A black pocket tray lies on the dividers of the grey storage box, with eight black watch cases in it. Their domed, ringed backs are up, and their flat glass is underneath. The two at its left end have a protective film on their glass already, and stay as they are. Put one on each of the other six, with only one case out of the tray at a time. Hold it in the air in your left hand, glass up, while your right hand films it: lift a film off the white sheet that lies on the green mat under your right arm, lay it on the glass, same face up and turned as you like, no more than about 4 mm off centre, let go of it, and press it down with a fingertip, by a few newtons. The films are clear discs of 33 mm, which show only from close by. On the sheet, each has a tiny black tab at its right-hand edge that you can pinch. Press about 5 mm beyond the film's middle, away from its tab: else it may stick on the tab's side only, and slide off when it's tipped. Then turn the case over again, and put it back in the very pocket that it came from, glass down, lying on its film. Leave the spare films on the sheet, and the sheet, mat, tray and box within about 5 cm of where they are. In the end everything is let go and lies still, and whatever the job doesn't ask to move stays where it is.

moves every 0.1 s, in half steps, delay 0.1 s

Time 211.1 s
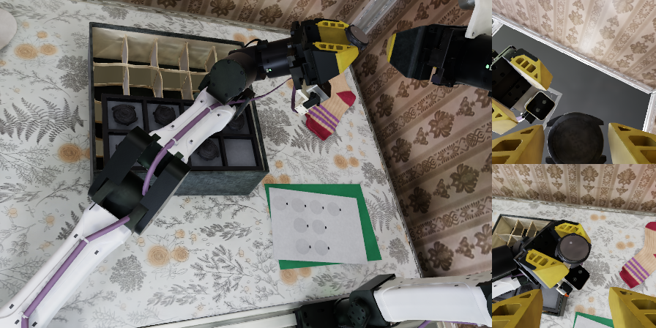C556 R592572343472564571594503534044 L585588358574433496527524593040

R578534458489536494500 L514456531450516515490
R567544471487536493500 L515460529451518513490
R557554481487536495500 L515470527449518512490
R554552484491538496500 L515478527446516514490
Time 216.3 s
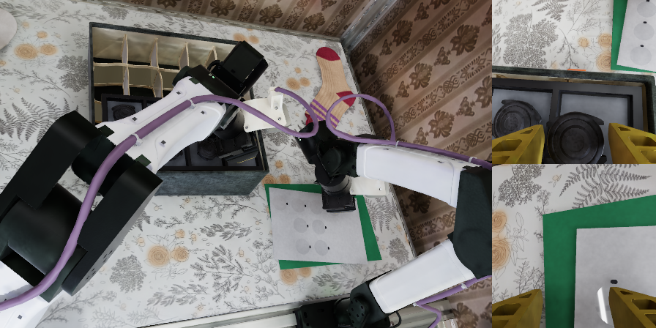C556 R632671337565574518510516402044 L564651345560577523530505405040

R514514472483502493500 L518486481496506491490
R514514472483502495500 L518486481496506489490
R513510474483502495500 L518486483496506489490
R511506478487500495500 L515486487496506489490
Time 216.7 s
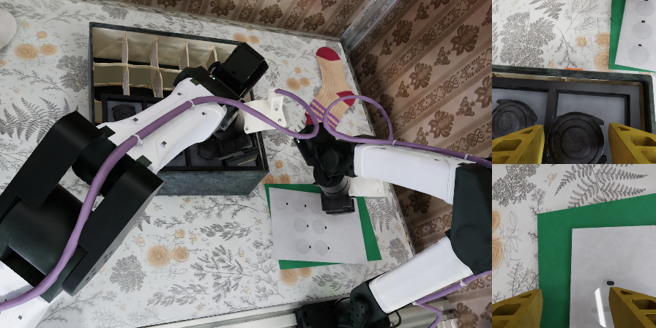C556 R632673336566574516509513401044 L564652344560577522530504405040

R508502481489500496500 L514480493500504492490
R505500487493500496500 L511482498502504492490
R504498493494500499500 L506484501503502495490
R501498496 L504484503
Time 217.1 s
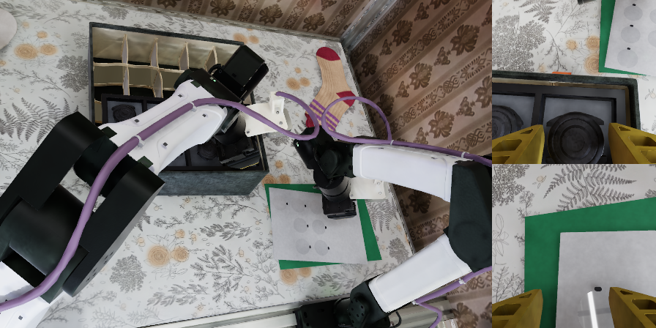C556 R633673333567573512509508401044 L566652342563576518528500404040

L501486506
L501488506
R499498504 L501494506
R499498504 L499500504
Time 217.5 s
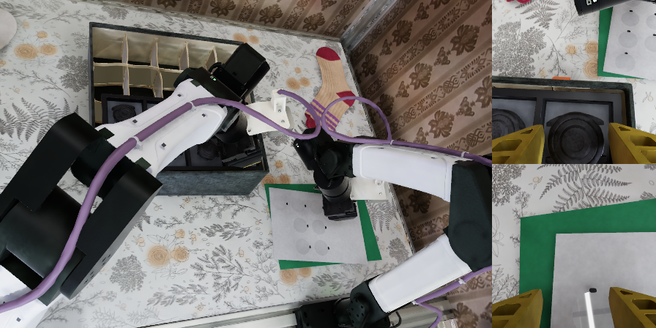C556 R633673333567573511509507401044 L566650343564575519528501404040

R499498504
R499498504
R499498504
R499498504 L498504502
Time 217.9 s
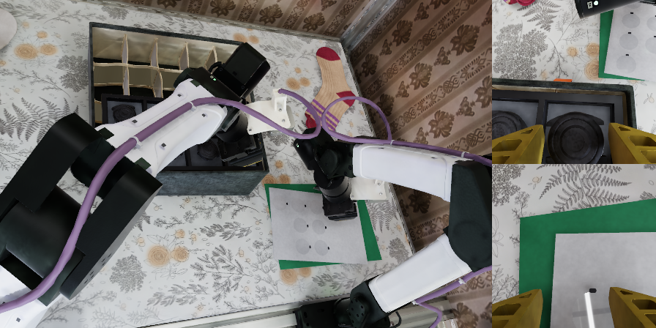C556 R634673333567573511508507401044 L566650343564574519528501404040

R497498504 L498504502
R497498504
R497498504
R497498504
R497498504
R505504497500504500481 L498508500
R510508492498510498481 L496514499497500504490
R510510490496508497490 L496520499
R509514487495506497500 L496522499497500505490
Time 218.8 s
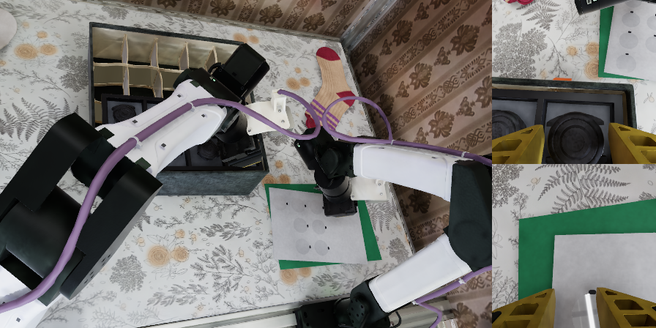C556 R634674332568573510507507400026 L566650343564574519528501404040

R506512489493504496500 L496528499495500505490
R506512489493504496500 L496534499495500505490
R506512489493504496500 L496538499493500507490
R506510491495504497500 L496544499493500507490
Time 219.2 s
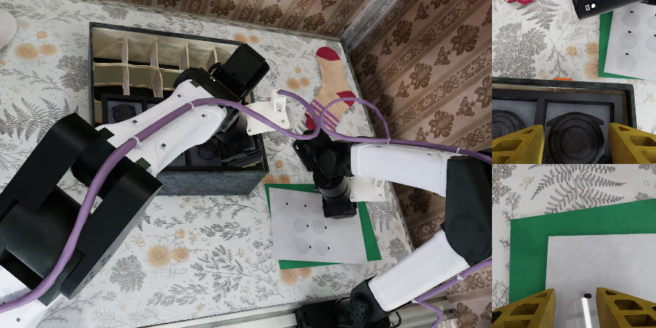C556 R635675332568573507506504400026 L566650343564575519528501404040

R504508493496504497500 L496542499493500507490
R504508493496504497500 L496542499493500507490
R504508493 L496540499493500507490
R504506493 L498542500493500507490
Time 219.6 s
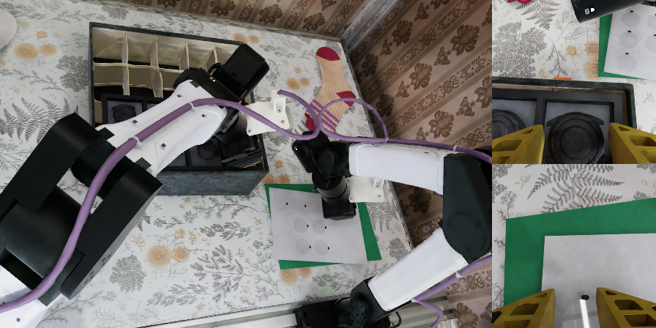C556 R635676331569572506506503400026 L566650343564575519528501404040

R503504495 L498542500493500507514
R503504495 L498538500493500507509
R503504495 L496526501495500505506
R503504495 L498510502
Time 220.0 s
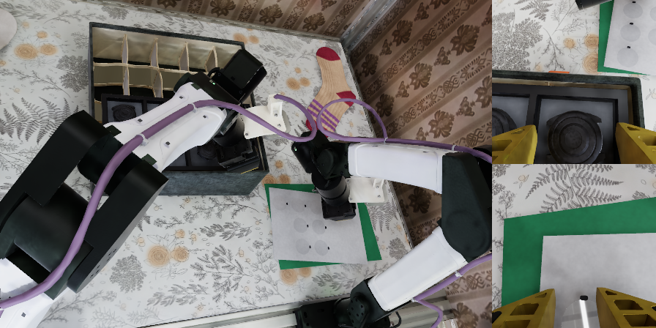C556 R635676331569572506505503400026 L566656342562577517528499404049

R503502496
hold
hold
L498482500504500499500
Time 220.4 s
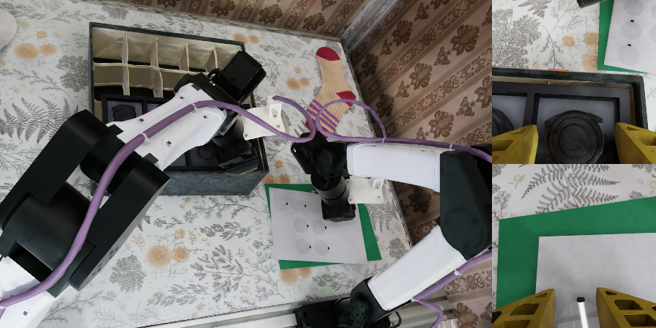C556 R635676330569572505504502400026 L566656342562577517528499404049

L500464500507500497500
L500446500509500494500
L498428502514500493500
L498412502516500491500
L500398502519500487500
L497396514521506488500
L495402524518512489500
L492432541513522495500
